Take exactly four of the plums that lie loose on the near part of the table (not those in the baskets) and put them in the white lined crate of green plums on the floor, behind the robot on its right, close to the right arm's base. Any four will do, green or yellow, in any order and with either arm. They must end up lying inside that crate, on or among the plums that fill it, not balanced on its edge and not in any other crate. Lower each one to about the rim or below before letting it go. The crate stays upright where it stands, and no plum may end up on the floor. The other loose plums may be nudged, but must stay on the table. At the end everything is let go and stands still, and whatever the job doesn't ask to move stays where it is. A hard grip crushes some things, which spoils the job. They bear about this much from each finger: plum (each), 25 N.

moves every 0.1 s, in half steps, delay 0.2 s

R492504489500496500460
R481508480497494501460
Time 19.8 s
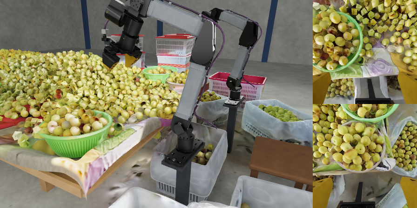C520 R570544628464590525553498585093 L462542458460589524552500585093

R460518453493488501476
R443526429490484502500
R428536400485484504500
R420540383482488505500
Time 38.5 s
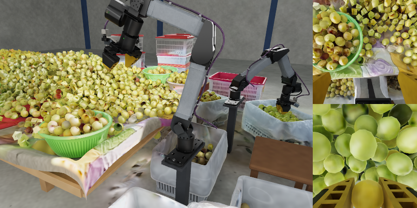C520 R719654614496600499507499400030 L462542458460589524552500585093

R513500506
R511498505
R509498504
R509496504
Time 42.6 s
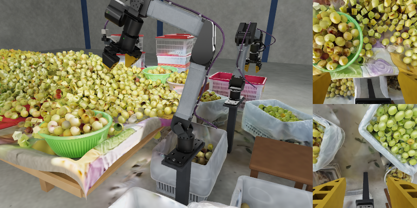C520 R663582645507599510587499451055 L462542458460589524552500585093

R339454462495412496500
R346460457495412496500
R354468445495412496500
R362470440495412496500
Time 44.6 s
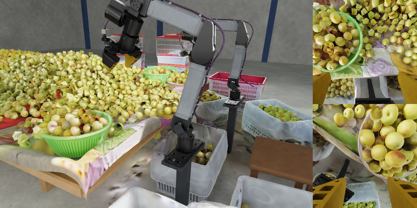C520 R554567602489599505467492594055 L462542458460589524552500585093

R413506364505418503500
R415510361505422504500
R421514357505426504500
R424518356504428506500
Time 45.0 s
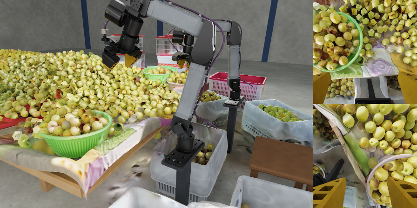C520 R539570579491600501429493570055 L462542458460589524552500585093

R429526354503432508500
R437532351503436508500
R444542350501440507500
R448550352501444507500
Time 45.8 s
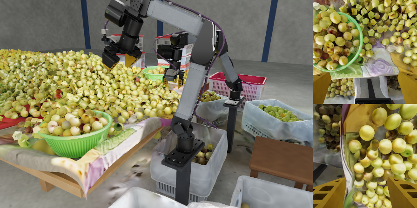C520 R520587532492600497401492514055 L462542458460589524552500585093

R476554462498486510500
R484544477498490508500
R493532486500494504500
R496522489501494503500
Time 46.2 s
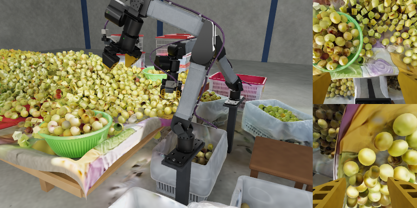C520 R516597525489599496401490506055 L462542458460589524552500585093

R500514491
R505510494
R505510494
R507510494
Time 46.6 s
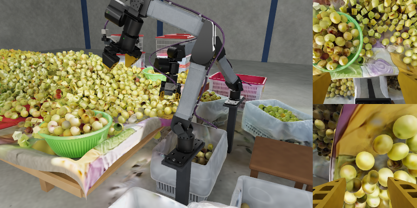C520 R515598524489599496401489506055 L462542458460589524552500585093

R506508496
R505506498
hold
hold
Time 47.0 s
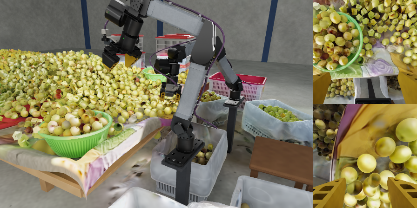C520 R516599523489599496401489503055 L462542458460589524552500585093

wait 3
R499504502
R497510501
R495526502499502502500
R490538502
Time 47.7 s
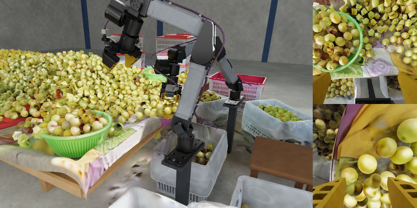C520 R516600523489599496401490503055 L462542458460589524552500585093

R488548501497504501500
R481548498
R479548497
R483548499
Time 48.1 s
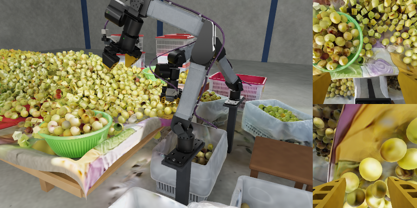C520 R516607523489599496401490503055 L462542458460589524552500585093

R485540500
R487532500
R488522501
R490518502
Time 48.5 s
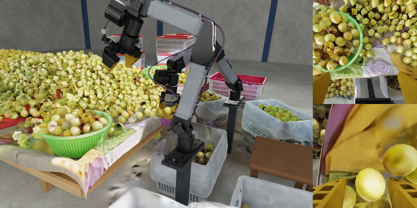C520 R515613523489599496401489503055 L462542458460589524552500585093

R492512503
R493510506
R495508506501504498495
R495508506501504498495
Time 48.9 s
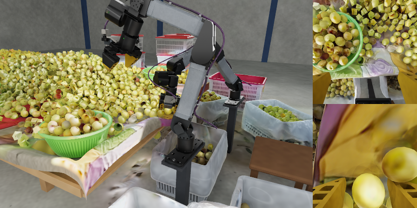C520 R514614522488599495401488503055 L462542458460589524552500585093

R497508505501504498495
R495506506500504500495
R496504503500504500495
R497502501500502500495
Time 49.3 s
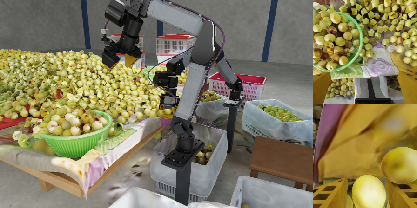C520 R514615522489599495401489503047 L462542458460589524552500585093

R497502501500502500495
R497500501500502500495
R497498501500502500495
R497498501500502500495
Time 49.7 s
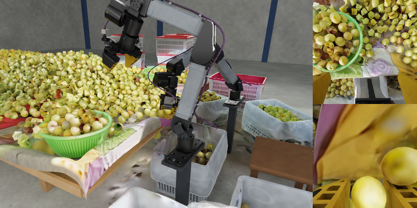C520 R514616522489599495401489503041 L462542458460589524552500585093

R497496501499502502495
R497496501499502502495
R497496501499502502495
R497496501500502500495
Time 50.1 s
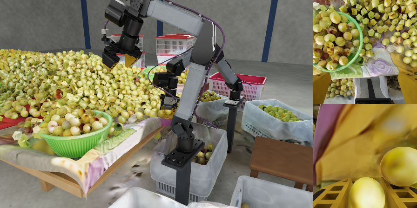C520 R514616522489599495401489504034 L462542458460589524552500585093

R499496502500500500495
R497496501499500502495
R497496501499500502495
R497496501500500500495
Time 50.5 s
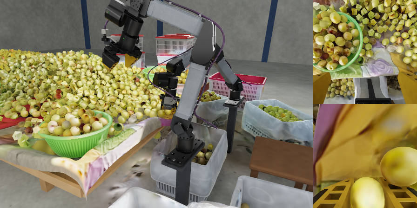C520 R514616522489599495401489504031 L462542458460589524552500585093

R499496502500500500508
R497496501
R499490502
R500482500
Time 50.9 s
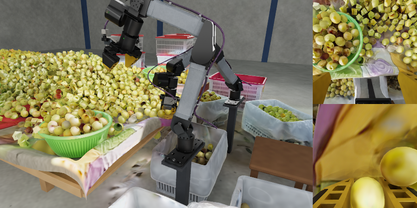C520 R514616522489599495401489504031 L462542458460589524552500585093

R502464501
R505446503
R509424504497498505500
R514404507493498510500
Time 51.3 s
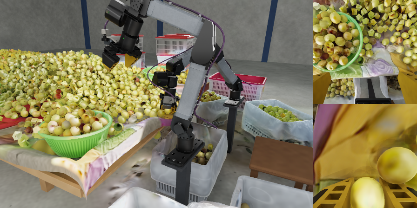C520 R513614522487599495401488505031 L462542458460589524552500585093

R515392505491498515500
R514382504489498519500
R514404504491498514500
R516432503496498509500
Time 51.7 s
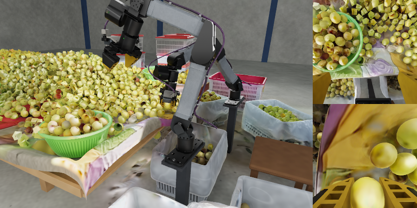C520 R513603522481598492402482505031 L462542458460589524552500585093

R517462506
R518472504
R516472503
R516472503
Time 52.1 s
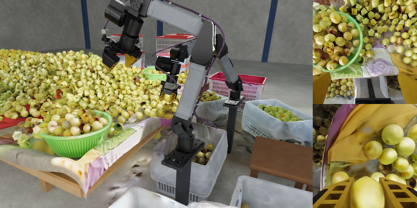C520 R512598522478597490402479506031 L462542458460589524552500585093

R516472503
R516472503
R514474502
R511480501
R507492499
R504502500
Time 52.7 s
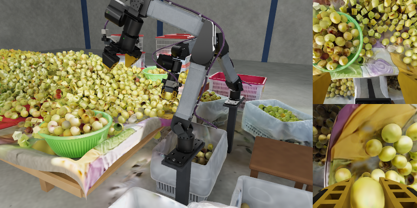C520 R514594523477597489403478506031 L462542458460589524552500585093

R503508499
R500506500
R498506499
R498504499
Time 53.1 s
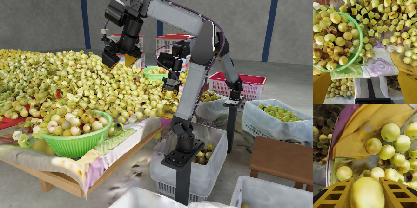C520 R514594523477597490403478506031 L462542458460589524552500585093

R498504499
R498504499
R498504499
R498504499
R498504499
R498504499
R498504499
R498504499
R498504499
R498504499
R498504499
R504490506
R507474512501502498500
R516450545499510497500
R525426574499518497500
R534402617497532501500
R547388646495542502500
R564396660496550500500
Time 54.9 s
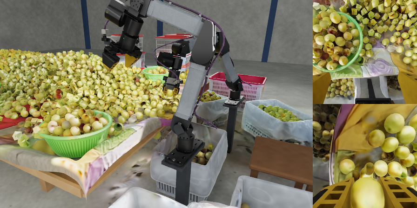C520 R516589532480598492403481511031 L462542458460589524552500585093

R572414662495554496500
R584436656496558494500
R592448653495560491500
R602456649495564491500
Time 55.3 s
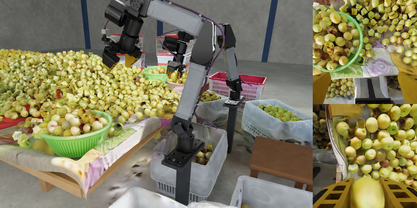C520 R524574559477597496409480537031 L462542458460589524552500585093

R606458647494568493500
R616466640494572495500
R620472636494576495500
R628480628494582495500
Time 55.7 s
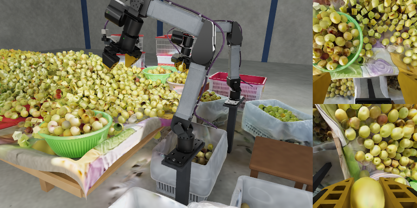C520 R539568585480598503427483566031 L462542458460589524552500585093

R631484621494586495500
R634492609492588494500
R634494600491590496500
R633498589491590496500
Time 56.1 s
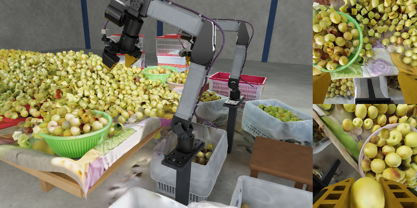C520 R559566608484598509463486592031 L462542458460589524552500585093

R631502579492590498500
R630504567492590498500
R628506562492590498500
R627508555493590501500
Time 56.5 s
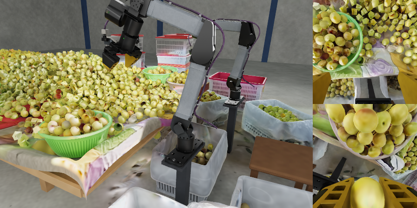C520 R580566625491599512511489599031 L462542458460589524552500585093

R628512551493590501500
R629516545493590501500
R627518544495590502500
R630526543494588504500
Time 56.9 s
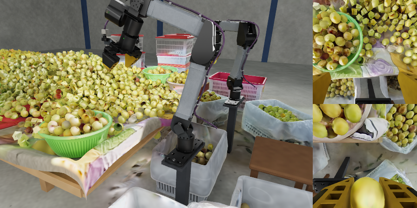C520 R602568636497599512557492582031 L462542458460589524552500585093

R635536547494590504500
R641544548494590504500
R645548548496590503500
R652550543500588504500
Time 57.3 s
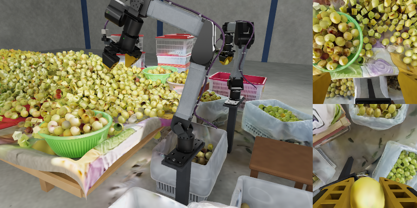C520 R626572642502600506589496545031 L462542458460589524552500585093

R658550539503586504500
R661552529504582502500
R663552525507578499500
R661558515508574497500
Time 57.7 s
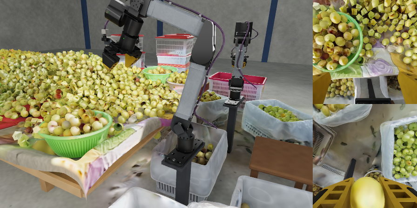C520 R651582644501600500600499500031 L462542458460589524552500585093

R661562509508572497500
R658572501506568496500
R656580496506564496500
R646594489506558496500
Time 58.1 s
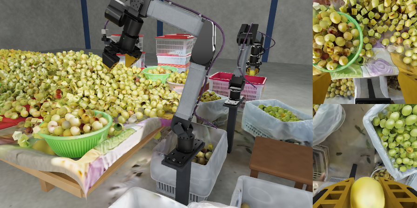C520 R676594642499600498593500463031 L462542458460589524552500585093

R642604485506556496500
R629618483507550494500
R623628487505546494500
R605638492505540494500
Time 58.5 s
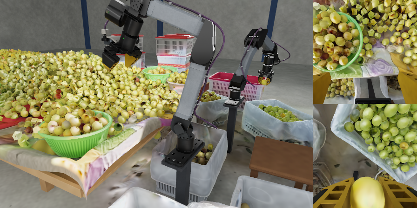C520 R697612637497600496578500438031 L462542458460589524552500585093

R598644497506534492500
R579638502506528492500
R566628505506524492500
R550604510507518490500
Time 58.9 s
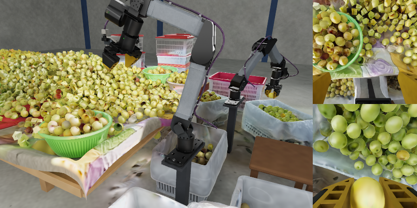C520 R709636633494600496567500426031 L462542458460589524552500585093

R541588512507512490500
R532564511506510492500
R529550509506508492500
R523530507505508494500
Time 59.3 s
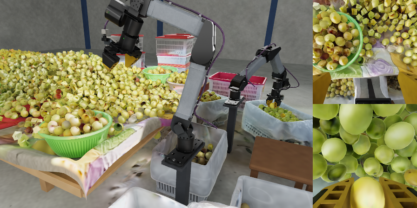C520 R713651633495600496563500423031 L462542458460589524552500585093

R518516504504508495500
R516510503504506497500
R513508501504506497500
R511510501504506497500
